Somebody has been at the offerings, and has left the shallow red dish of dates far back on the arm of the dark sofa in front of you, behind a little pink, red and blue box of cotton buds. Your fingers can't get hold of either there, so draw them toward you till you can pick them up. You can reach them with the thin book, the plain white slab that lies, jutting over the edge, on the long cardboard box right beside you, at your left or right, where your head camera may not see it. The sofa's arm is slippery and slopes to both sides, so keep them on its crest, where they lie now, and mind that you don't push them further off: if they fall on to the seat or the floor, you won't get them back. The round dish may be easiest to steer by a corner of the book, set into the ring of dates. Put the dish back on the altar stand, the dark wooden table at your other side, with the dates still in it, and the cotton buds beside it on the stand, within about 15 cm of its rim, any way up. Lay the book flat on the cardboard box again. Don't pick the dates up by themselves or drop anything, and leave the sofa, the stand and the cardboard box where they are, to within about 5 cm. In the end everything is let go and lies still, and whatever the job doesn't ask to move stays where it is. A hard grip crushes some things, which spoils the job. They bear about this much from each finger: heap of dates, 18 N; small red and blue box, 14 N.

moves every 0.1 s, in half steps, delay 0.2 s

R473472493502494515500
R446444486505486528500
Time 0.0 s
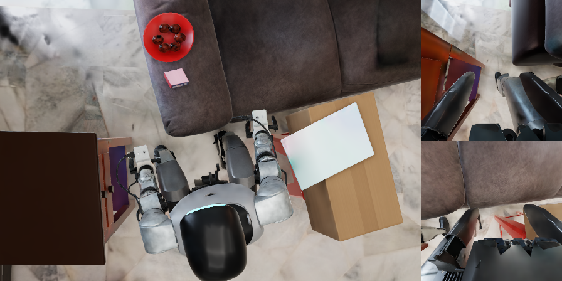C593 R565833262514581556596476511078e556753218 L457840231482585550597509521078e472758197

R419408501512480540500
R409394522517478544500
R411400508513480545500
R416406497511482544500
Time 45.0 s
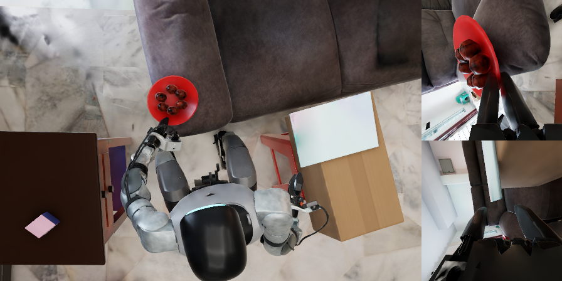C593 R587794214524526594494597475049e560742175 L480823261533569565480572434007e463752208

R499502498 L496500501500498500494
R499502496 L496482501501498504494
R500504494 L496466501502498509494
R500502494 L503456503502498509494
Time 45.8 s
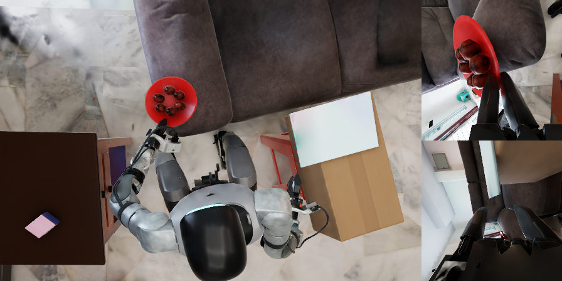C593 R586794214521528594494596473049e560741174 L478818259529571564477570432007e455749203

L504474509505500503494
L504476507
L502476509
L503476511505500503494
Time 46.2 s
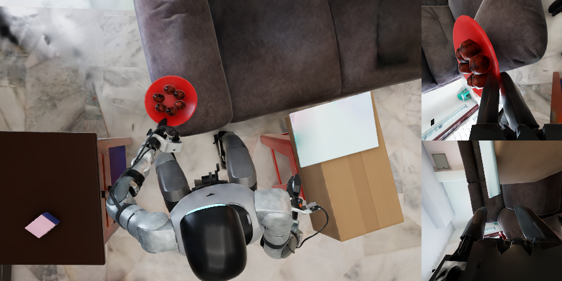C593 R585794214521528594494596473049e560741174 L478815259527572564476570432007e453748202

L504476509505500503494
L504480509505502503494
L502486509
L501488511
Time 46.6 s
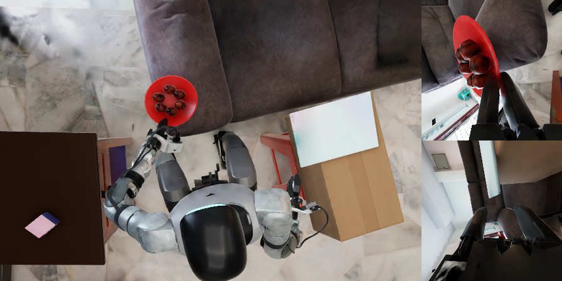C593 R585794214521528594494596473049e560741174 L479813259526572564475569432007e452747201

L501490511
L501490511
L501488511
L501490511
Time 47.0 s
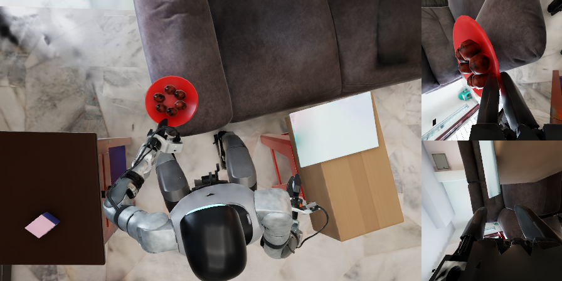C593 R585794214521528594494596473049e560741174 L479813259526572564474569432007e452747201

L502492507
L499498504
hold
hold
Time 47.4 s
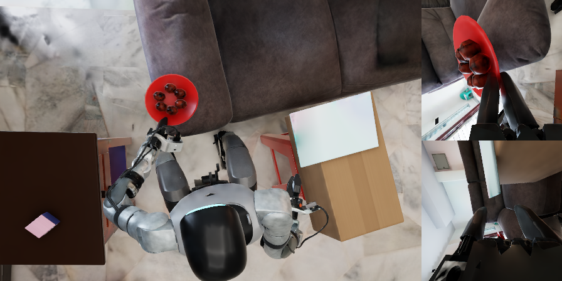C593 R585794214521528594494596473049e560741174 L479811260526571565474570434007e451747201

hold
L479466494500484500494
L460434487500468500494
L448408484501456498494
L456400488503454495494
L454398488501454496494
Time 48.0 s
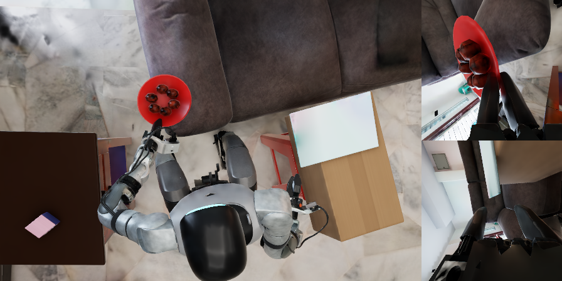C593 R585794214521528594494596473049e560741174 L474805259517572568480570431007e448745197

L450400485501452496494
L449402482501452496494
L447404480501454498494
L439418472501454498494
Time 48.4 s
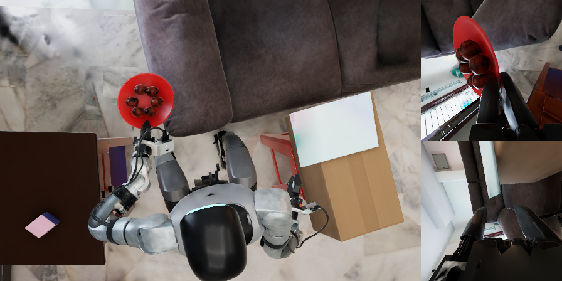C593 R585794214521528594494596473049e560741174 L465789256499571570500570429007e443740190

L433430466502454501494
L426456458502456501494
L427472454502458501494
L440486459500468500494
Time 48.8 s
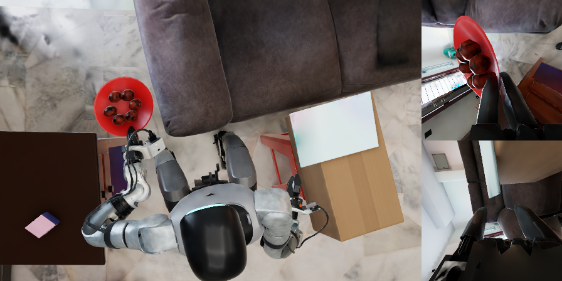C593 R585794214521528594494596473049e560741174 L455776251480572567520570431007e441736187

L444490462502470501494
L438492461504470501494e511498451
L440496459502472501494e513502450
L433490464503470503494
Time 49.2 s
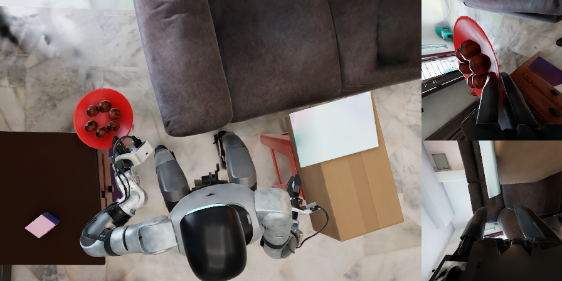C593 R585794214521528594494596473049e560741174 L444775243467572561534569436007e441734181

L428484467505470505494
L435492462503470505494
L436498458501470502494
L433496457501468502494
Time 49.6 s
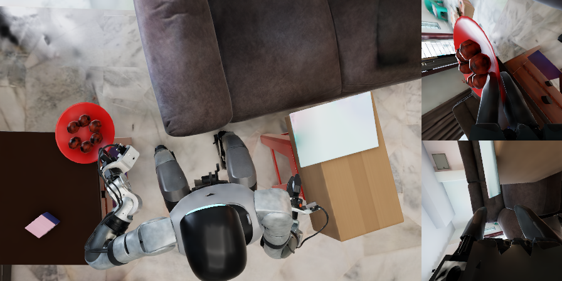C593 R585794214521528594494596473049e560741174 L434775235456572553545569444007e443733173

L437498457499470502494
L435496458501470502494
L432500453499470502494
L438500455499472502494
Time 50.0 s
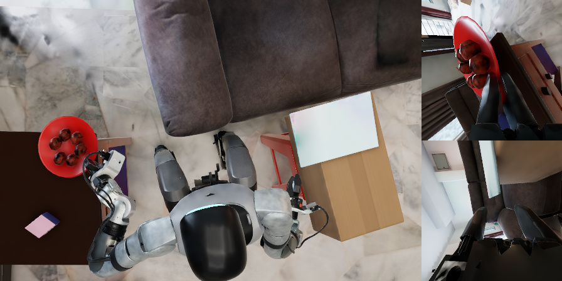C593 R585794214521528594494596473049e560741174 L424775228447572545555570454007e445733168

L443502458499474502494
L450506462499476502494
L454508463498478501494
L464514472498484501494
